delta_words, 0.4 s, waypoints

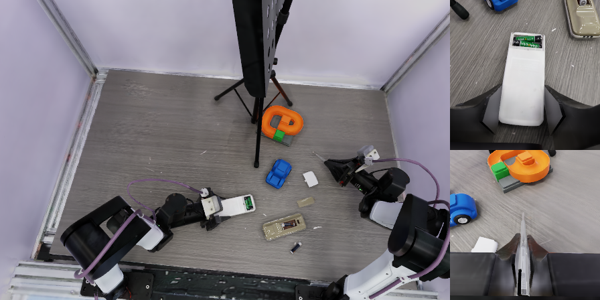R 350 846 323, -61 16 78, 79 11 60, 10. L 5 874 177, 92 29 28, 29 0 -96, 56. Camera 892, 1 92 40, 100 -1 0

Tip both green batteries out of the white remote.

R right 18 down 10 away 18 tipaway 6 ccw 3 tipright 2 close 10 L left 7 down 10 away 3 ccw 1 tipleft 2 close 40
